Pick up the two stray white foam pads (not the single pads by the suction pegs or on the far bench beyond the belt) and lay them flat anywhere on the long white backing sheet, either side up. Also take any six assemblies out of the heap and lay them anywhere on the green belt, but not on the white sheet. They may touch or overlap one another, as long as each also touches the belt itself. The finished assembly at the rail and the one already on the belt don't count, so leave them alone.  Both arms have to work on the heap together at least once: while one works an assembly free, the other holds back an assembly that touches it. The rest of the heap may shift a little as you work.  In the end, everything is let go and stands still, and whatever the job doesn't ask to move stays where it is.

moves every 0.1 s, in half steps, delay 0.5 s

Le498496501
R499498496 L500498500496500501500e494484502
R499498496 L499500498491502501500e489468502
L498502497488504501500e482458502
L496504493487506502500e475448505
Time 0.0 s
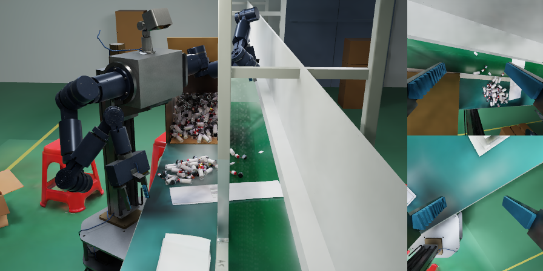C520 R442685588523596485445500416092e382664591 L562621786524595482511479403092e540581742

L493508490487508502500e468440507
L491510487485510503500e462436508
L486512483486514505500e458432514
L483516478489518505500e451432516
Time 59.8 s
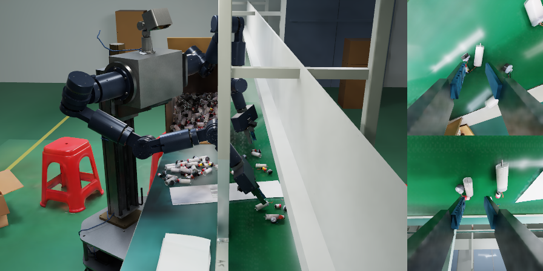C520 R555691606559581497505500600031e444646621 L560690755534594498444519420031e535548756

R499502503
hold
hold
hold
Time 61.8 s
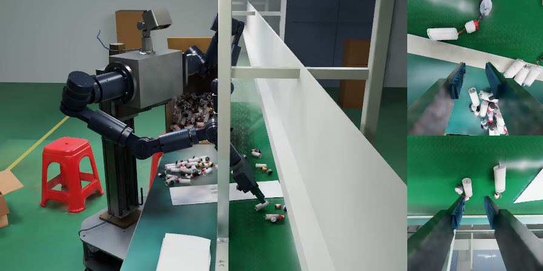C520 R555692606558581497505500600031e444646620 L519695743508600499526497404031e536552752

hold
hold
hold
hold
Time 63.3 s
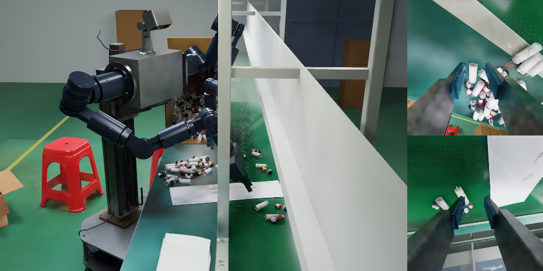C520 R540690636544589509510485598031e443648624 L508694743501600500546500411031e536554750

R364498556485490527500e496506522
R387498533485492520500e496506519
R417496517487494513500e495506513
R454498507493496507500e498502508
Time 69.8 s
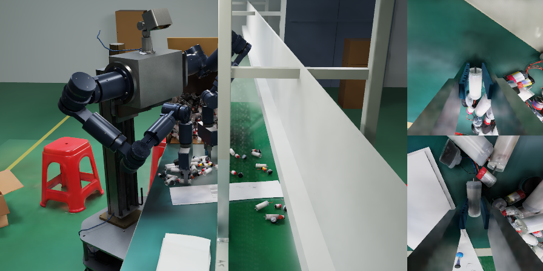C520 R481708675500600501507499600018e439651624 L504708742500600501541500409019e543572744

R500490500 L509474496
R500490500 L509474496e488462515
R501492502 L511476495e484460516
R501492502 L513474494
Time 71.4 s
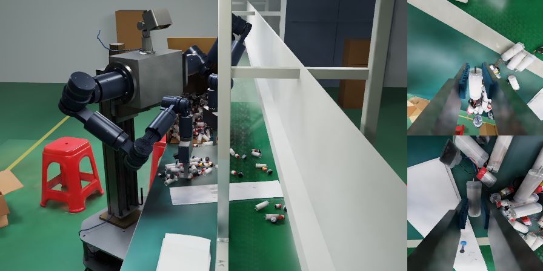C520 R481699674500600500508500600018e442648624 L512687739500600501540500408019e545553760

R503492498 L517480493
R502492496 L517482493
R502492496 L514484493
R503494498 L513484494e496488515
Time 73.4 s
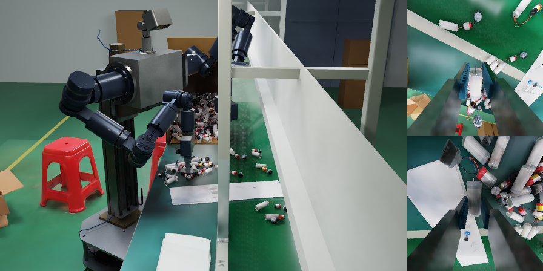C520 R483693672500600501508499600018e444645624 L525673734500600501541500409019e549547775

L502498499
R500498500 L504498499
R500496500 L504496499
L503496498
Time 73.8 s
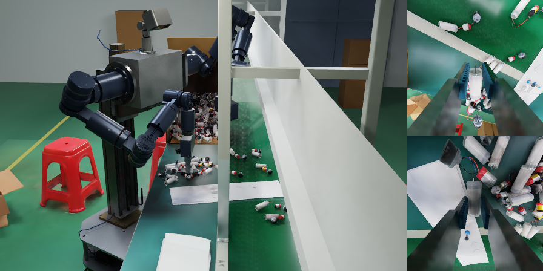C520 R483692672500600500508500600018e444645624 L525673734500600501540500408019e549546775

R502498499 L503496498
L502496499
R502498499 L502498499
hold
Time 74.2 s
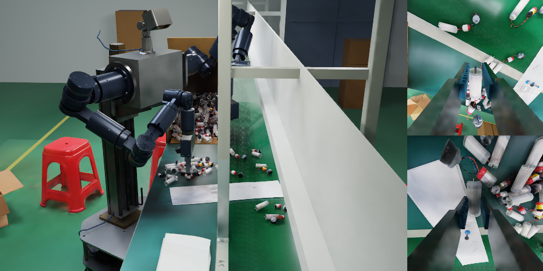C520 R483692672500600501508499600018e445645623 L526672733500600501540500408019e549546776

hold
hold
hold
L513506498499502498490e503504498
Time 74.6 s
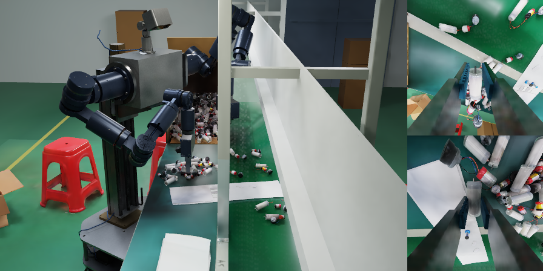C520 R483692671500600501508499600018e445644623 L527671733500600501540500409019e549546777

L544526494499508491490e503510486
L579550492501518480490e500518468
L606564493502526474490e499526455
L620566499504532471490e498530453
L620562503506534469490e495532453
L605552506508534473490e494530456
L581536506508530480490e494524466
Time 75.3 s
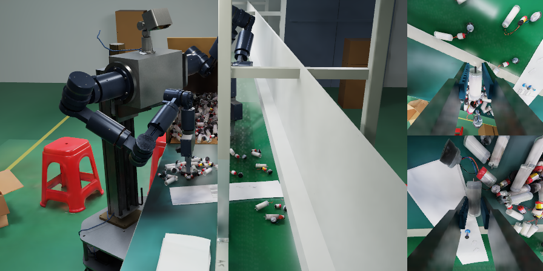C520 R483691671500600501508499600018e445644623 L537676732508600500534497406019e549548774

L548522504507520488490e495514479
L516508502502506496490e499506491
hold
hold
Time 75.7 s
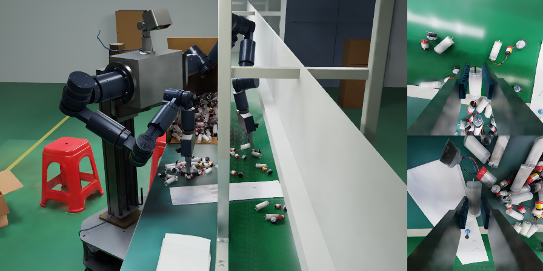C520 R483691671500600501508499600018e445644623 L562689732530596499509496400019e549554765

hold
hold
R512498499503508498490e500500500
R549494494510526491490e497504495
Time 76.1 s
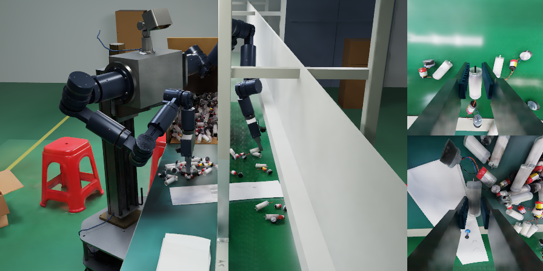C520 R483691671500600501508499600018e445644623 L568692732534594499500499400019e548556761

R596488478520550484490e494506492
R633482451526572478490e491510487
R653482416529586475490e488514486
R655490376531594474490e484518484
R642502339529598475490e482520483
R616518311527596479490e483520485
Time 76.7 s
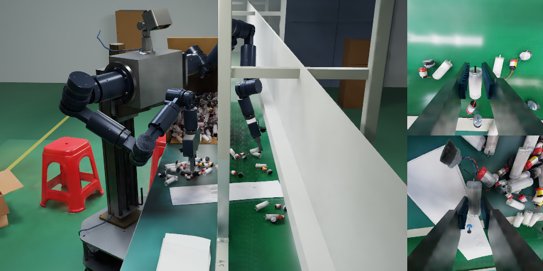C520 R495689670508599508527490596019e444645622 L568692732534594499500499400019e548556761

R578536305522588485490e482518488
R544550318517576489490e484518491
R519554345512562492490e486516493
R502548388508544497490e489512495
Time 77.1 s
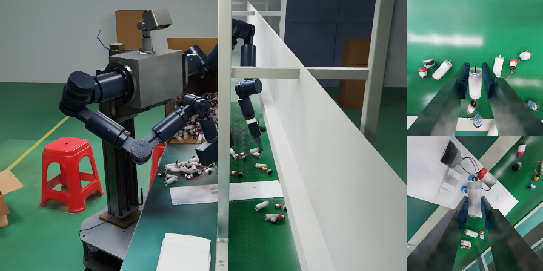C520 R528687644536592515578462550018e441648619 L568692732534594499500499400019e548556761

R497530435505524497490e493506497
R499510477502508499490e497504499
hold
hold
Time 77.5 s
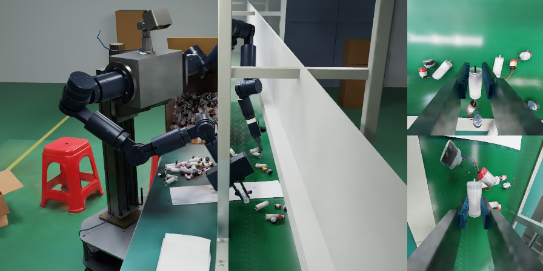C520 R540697605549587501587451493018e438652617 L568692732534594499500499400019e548556761

hold
hold
R500508500 L500508500
R500516500 L500516500
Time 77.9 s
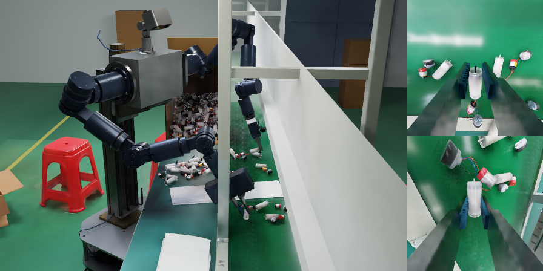C520 R539702597550587498585451483018e437653617 L568692732534594499500499400019e548556761

R500518500 L500518500
R500516500 L500518500
R498512501 L500512500
R498508501 L498508501
R500504500500500500514 L500504500500500500514
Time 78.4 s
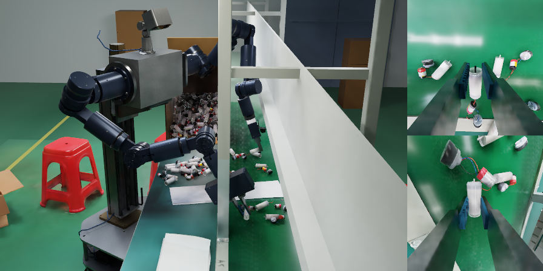C520 R540702596550587498585450483018e437653617 L568694732534594498500498400019e548557761

R500500500500500500513 L500500500500502500512
hold
hold
R500494500 L498486501
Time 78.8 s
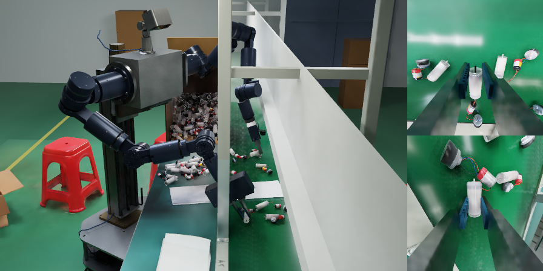C520 R540705597550587498585451482018e436654617 L568696732534594498500498400019e548559759

R500490500 L496476501
R500488500 L497472499
R500486500 L496472501
R502486499 L496472501
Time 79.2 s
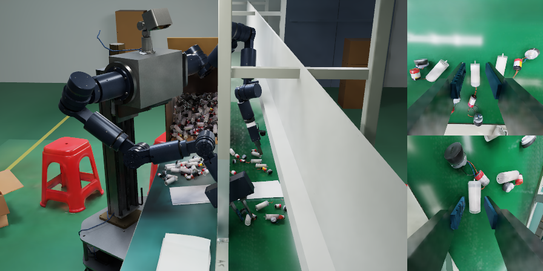C520 R540705597550587498585451482031e436654617 L568697732534594498499498400031e548559759

R500490500 L497478499
R500490500500500500519 L490482499
R500490500500500500519 L484482501
R500490500 L482480502
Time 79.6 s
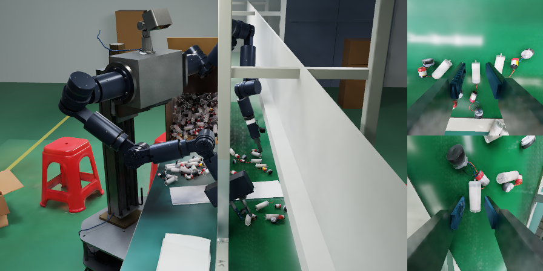C520 R539704596549587498585451483031e436654617 L567691732534594499499499400031e547556761

R500490500 L481480501
R500488500 L481480501
R500490500 L483480500
R501492502 L486482500
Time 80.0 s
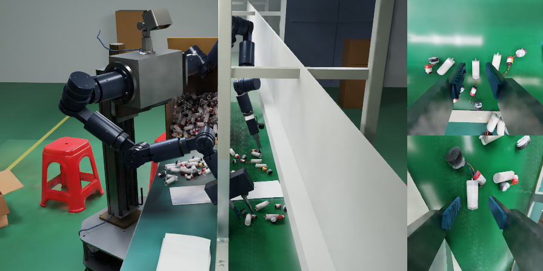C520 R539702596549587497586451483051e437653617 L565687732534594498499499400031e546552763

R500492500 L487484502
R500494500 L491490501
R500494500 L491492501500500500519
R500492500 L488490501500500500519
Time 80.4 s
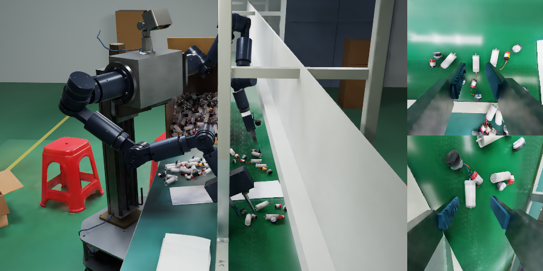C520 R539699596549587497586451483051e437653616 L561683733534594498499498400031e543548764

R502490499 L490490499
R500492500 L491490501
R501494502 L491492501
R500494500 L493492500
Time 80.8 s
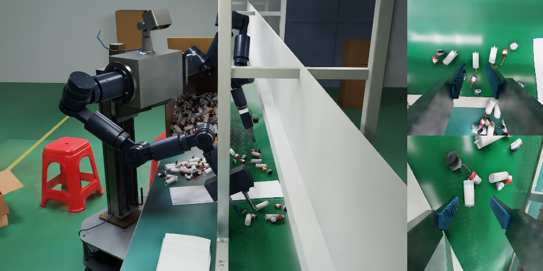C520 R539698596549587497586451483051e437652616 L559680733534594498499498400046e541546765

R500494500 L493492500
R500496500 L494494502
R500496500 L494494502
R500496500 L496494501
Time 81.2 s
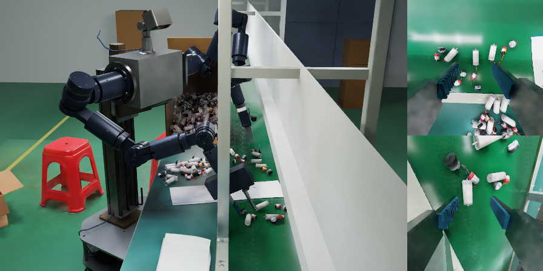C520 R539696596549587497585451483051e438652616 L556678733534594498499498400050e540544765

R501496502 L496496501
R500496500 L496496501
L496496501
R500496500 L496496501
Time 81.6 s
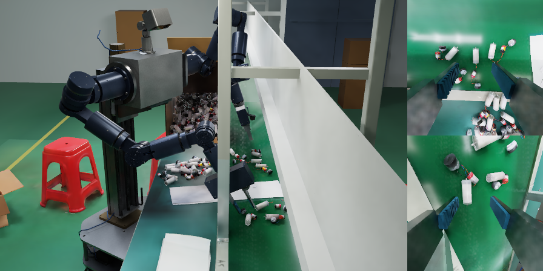C520 R539696596549587497586451483051e438651616 L555677733534594498499498400050e539543766

L497496499
L498496501
R500498500 L496496501
R500496500 L496498501
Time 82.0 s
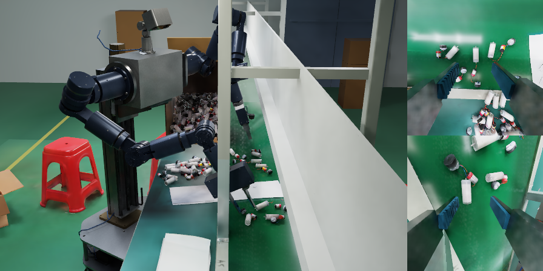C520 R539695596549587497586451483051e438651616 L554676733534594498499498400050e538542766

L498498501
R500498500 L498496501
R500496500 L497496499
L496496501
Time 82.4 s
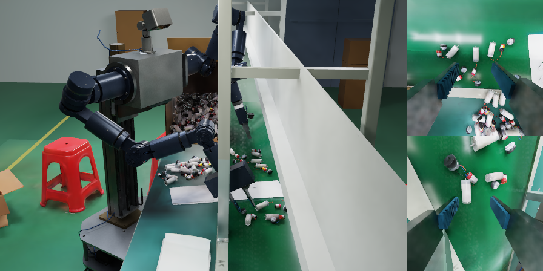C520 R539695596549587497586451483051e438651616 L553675733534594498499498400050e538542766

L496498501
L500498500
hold
hold
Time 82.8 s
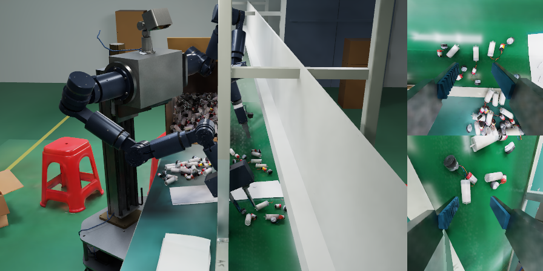C520 R539694596549587497586451483051e438651615 L552675733534594498499498400050e537541766

hold
hold
hold
hold
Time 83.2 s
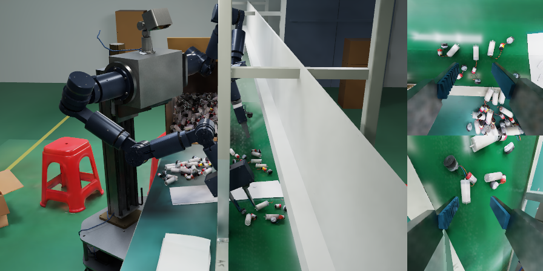C520 R539694596549587497585451483051e438651615 L552674733534594498499499400050e537541766

hold
hold
hold
hold
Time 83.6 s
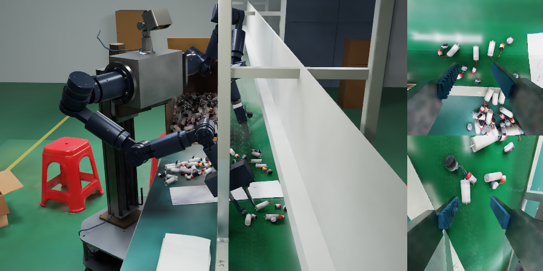C520 R539694596549587497585451483051e438651615 L552674733534594498499499400050e537541766

hold
hold
hold
hold
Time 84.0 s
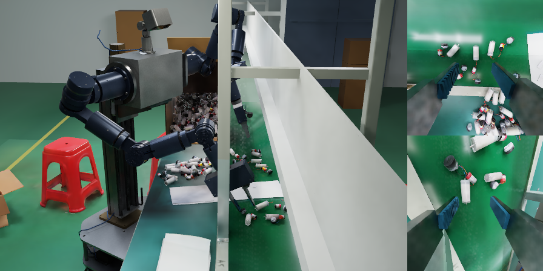C520 R539694596549587497585451483051e438651615 L552674733534594498499499400050e537541766

done
